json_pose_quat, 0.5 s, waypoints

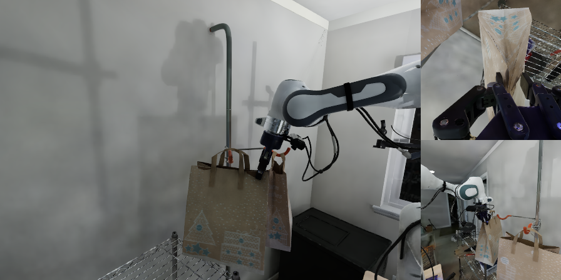R 455 10 348, 24 10 -96, -42 91 -1, 31. Camera 79 658 605, 69 -70 -17, -71 -70 1
{"arm": {"position": [0.455, 0.010, 0.348], "rotation": [0.131, -0.214, 0.968, 0.025], "gripper": 0.031}}

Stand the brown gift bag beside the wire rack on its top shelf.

{"arm": {"position": [0.440, 0.023, 0.352], "rotation": [0.121, -0.216, 0.969, 0.026], "gripper": 0.000}}
